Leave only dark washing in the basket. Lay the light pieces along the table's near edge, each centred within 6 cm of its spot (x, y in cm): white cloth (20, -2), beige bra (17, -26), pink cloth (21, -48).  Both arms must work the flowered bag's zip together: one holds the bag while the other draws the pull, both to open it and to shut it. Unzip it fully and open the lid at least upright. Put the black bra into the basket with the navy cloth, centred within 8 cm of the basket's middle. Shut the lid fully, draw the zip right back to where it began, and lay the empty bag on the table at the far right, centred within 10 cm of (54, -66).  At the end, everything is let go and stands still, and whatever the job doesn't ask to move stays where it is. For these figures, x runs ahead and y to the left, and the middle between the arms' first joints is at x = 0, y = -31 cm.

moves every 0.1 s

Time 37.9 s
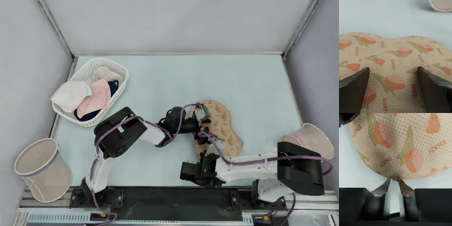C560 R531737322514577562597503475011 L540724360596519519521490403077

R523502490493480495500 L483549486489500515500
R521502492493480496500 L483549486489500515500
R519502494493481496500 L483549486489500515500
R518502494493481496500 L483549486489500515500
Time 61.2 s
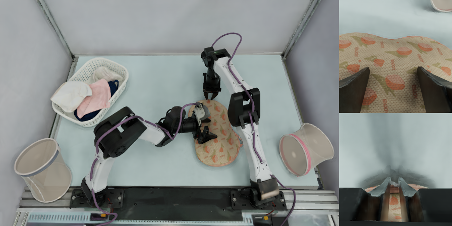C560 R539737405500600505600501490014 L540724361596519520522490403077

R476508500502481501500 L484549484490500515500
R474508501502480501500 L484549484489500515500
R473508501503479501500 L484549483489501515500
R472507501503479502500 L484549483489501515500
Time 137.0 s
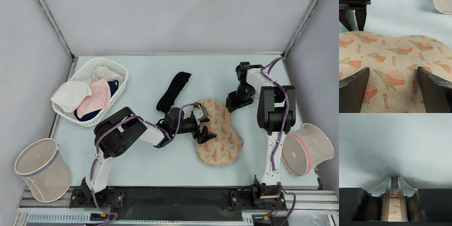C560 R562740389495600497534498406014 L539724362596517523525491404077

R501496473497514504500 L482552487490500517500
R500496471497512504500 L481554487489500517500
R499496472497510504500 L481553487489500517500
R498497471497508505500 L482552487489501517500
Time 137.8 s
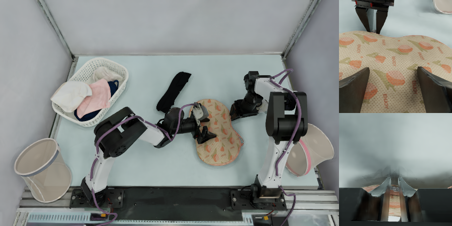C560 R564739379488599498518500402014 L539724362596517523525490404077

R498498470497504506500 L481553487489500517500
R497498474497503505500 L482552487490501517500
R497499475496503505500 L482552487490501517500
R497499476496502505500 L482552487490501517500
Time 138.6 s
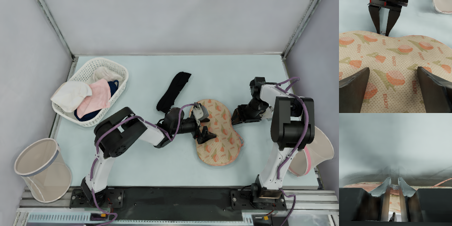C560 R565739373482598500513503401014 L539724361596517523524490404077

R498500475496502504500 L482551488490500516500
R497501478495501503500 L482551489490500516500
R496501481495501502500 L482551489490500517500
R496501482495501502500 L482551489490500517500
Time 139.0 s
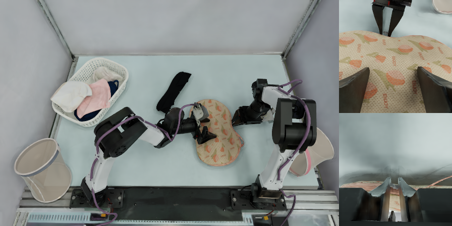C560 R565738372480598501511503401014 L539724361596517522524490404077

R496501482495501501500 L482552489490500517500
R496502482495500501500 L481553488490500517500
R497502483495500501500 L481553488490500517500
R497502486495500501500 L481553488490500517500
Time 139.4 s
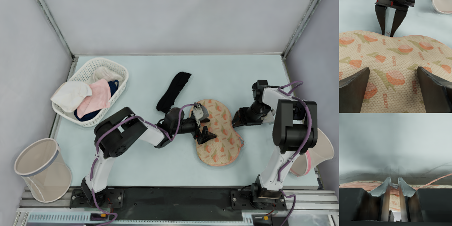C560 R565738370480598501510503401014 L539724361596517522524490403077

R497502489496500501500 L481552488490500517500
R497502491496500501500 L481552488490500517500
R498501492496500501500 L481552488490500517500
R499501494497500501500 L482552489490500517500
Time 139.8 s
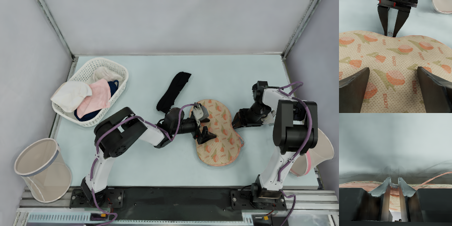C560 R565738368479598499510501400014 L539724361596517522524490403077

R499501496 L482551489490500517500
R499501498 L481552489490500517500
L481553488490500517500
L481553488490500517500
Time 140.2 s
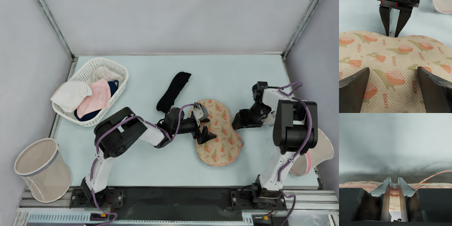C560 R565738367479598497510499400014 L539724361596517522524490403077

L481552488490500517500
L481552488490500517500
R500501502 L481552488490500517500
R500501502 L481552489490500517500
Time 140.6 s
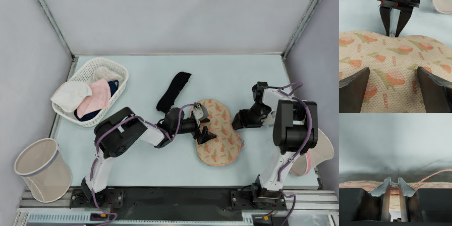C560 R565738367478598497510499400014 L539724361596517522524490403077

R501501502 L482552489490500517500
R501501502 L482551489490500517500
R501501502 L481552488490500517500
R501501502 L481553488490500517500
R501501502 L481553488490500517500
R501501502 L481552488490500517500
R502499502501500499525 L481552488490500517500
R503496502501500499525 L481552488490500517500
R507485503501500499518 L482551489490500517500
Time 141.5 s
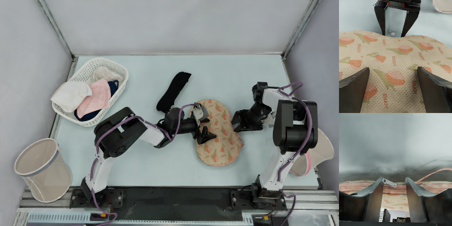C560 R564738366478597496510498400037 L539724361596517522524490403077

R511473504 L482551489490500517500
R510474505507477502500 L481552489490500517500
R509476511515456506500 L481553488490500517500
R506482514523437509500 L481553488490500517500
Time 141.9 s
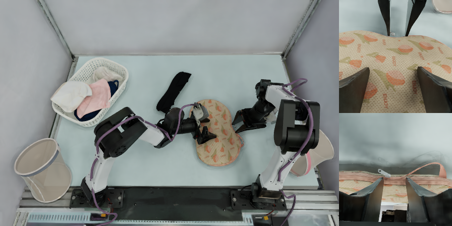C560 R566734364476597492522498403038 L539724361596517522524490403077

R504490512525428511500 L481552488490500517500
R503496509526423511500 L481552489490500517500
R503497510529422512500 L481552489490500517500
R503495512532421512500 L481552489490500517500
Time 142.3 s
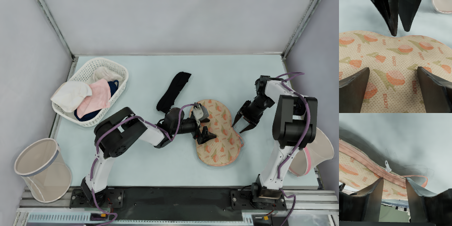C560 R567733364467594491581523445038 L539724361596517522524490403077

R503495514535421513500 L481552488490500517500
R501495515537421513500 L481552488490500517500
R500496516538421514500 L481552488490500517500
R500496517540422514500 L481552489490500517500
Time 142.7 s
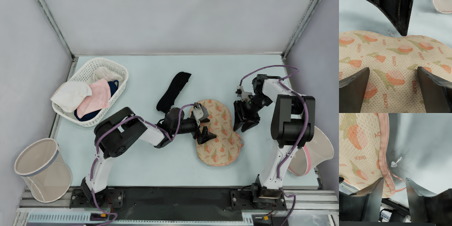C560 R568733363460591490589541518038 L539724361596517522524490403077

R500495519542423515500 L481552489490500517500
R499494519544423515500 L481552489490500517500
R498493517546424516500 L481552488490500517500
R497491514548425516500 L481552488490500517500
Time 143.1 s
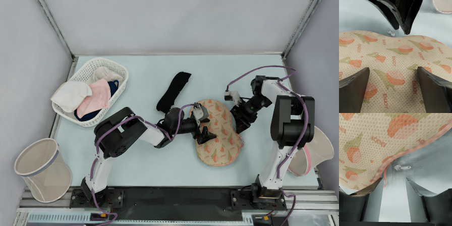C560 R568734364454588489554538575038 L539724361596517522524490403077

R496489515550426516500 L481552489490500517500
R495491516540446513500 L482552489490500517500
R493493517529465509500 L482552489490500517500
R492497517518482505500 L481553488490500517500
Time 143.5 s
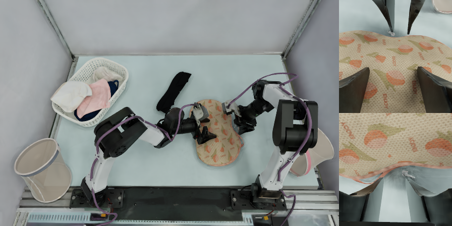C560 R567734364448585488497512599038 L539724361596517522524490403077

R491500516513491503500 L481553488490500517500
R490502515511496503500 L481553488490500517500
R491502514509497503500 L481552489490500517500
R489502512509498503500 L481552489490500517500
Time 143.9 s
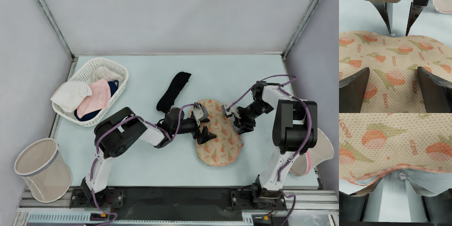C560 R566736365448585489493508599038 L539724361596517522524490403077

R489501512508498502500 L481552489490500517500
R488503512507499502500 L481553488490500517500
R489502512507499502500 L481553488490500517500
R491500513507500502500 L481552488490500517500
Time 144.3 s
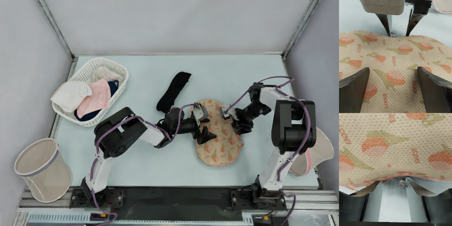C560 R564738364448585489490507599038 L539724361596517522524490403077

R494498513506501502500 L481552489490500517500
R495497513506501502500 L481552489490500517500
R495496514506501502500 L481552489490500517500
R495496514506501502500 L481552489490500517500
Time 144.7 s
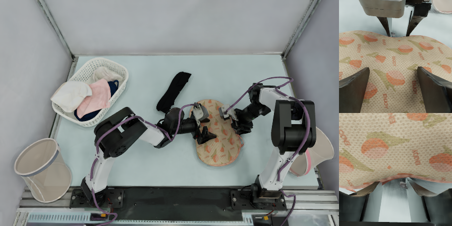C560 R564738364448585490491506599038 L539724361596517522524490403077

R495496513506501502500 L481552489490500517500
R495496512506501502500 L481552489490500517500
R497496510505500501500 L481553488490500517500
R498496507503500501500 L481553488490500517500
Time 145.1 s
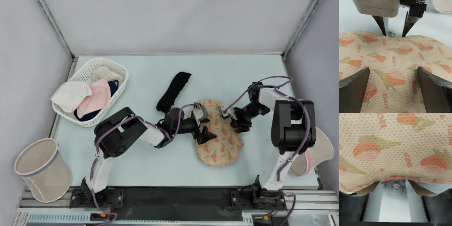C560 R563738367447584493491503600038 L539724361596517522524490403077

R499497504 L481553488490500517500
R500497502 L481552489490500517500
R501497502 L482552489490500517500
R501497502 L481552489490500517500
R501497502 L481552489490500517500
R501497502 L481553488490500517500
R501497502 L481552488490500517500
R501497502 L481553488490500517500
R501498501 L481552489490500517500
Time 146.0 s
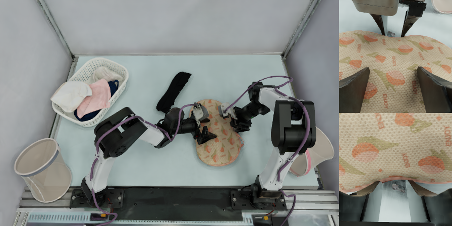C560 R563738367446584494491502600038 L539724361596517522524490403077

R501498501 L481552489490500517500
L481552489490500517500
L481552489490500517500
L481552488490500517500
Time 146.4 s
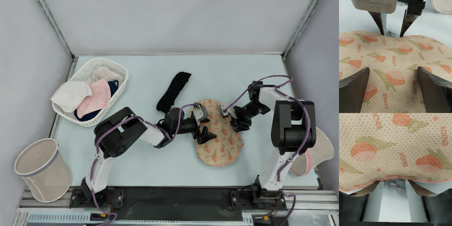C560 R563737368446584494491501600038 L539724361596517522524490403077

L481552489490500517500
L481553488490500517500
L481552489490500517500
L481552489490500517500
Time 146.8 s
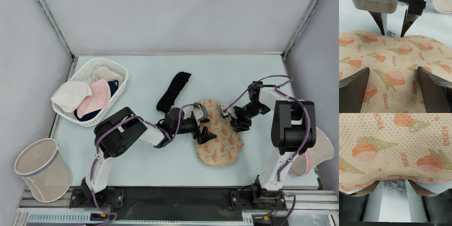C560 R563737368446584494491502600038 L539724361596517522524490403077

L481552489490500517500
L481552489490500517500
R500501500500500500475 L481553488490500517500
R500501500500500500475 L481553489490500517500
R500501500500500500482 L481553488490500517500
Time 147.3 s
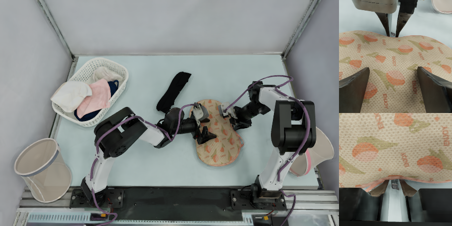C560 R563737368446584494491502600015 L539724361596517522524490403077

L481552489490500517500
L481552489490500517500
L481552489490500517500
L481552488490500517500
R503500498 L481553488490500517500
R505500495499500500500 L481552489490500517500
R505500493498500499500 L481552489490500517500
R505500490497501499500 L481552489490500517500
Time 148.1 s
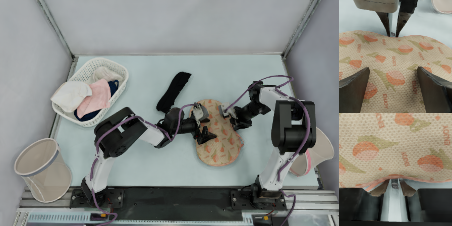C560 R563737367446584494491502600014 L539724361596517522524490403077

R505501487497502499500 L481553488490500517500
R506501483496503499500 L481552489490500517500
R506503480496503499500 L481552489490500517500
R506505478495504498500 L481552489490500517500
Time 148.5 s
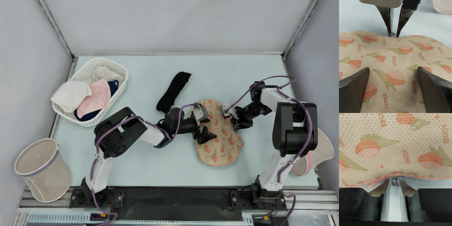C560 R564736367446584496492500600014 L539724361596517522524490403077

R505506475495504498500 L481553489490500517500
R506506472494505498500 L481553489490500517500
R507506468493506498500 L481553489490500517500
R507506466492507498500 L481553489490500517500
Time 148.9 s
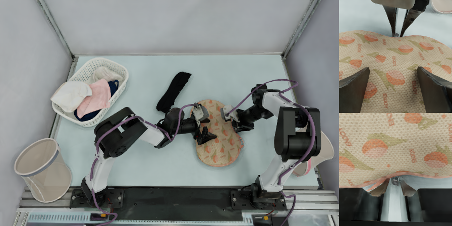C560 R564736364446584499493497600014 L539724361596517521523490403077

R506507464491507498500 L480553490490499517500
R506508463491508498500 L480553491490499517500
R507509462491508497500 L480553492490498517500
R507509461490509497500 L480552492490498517500
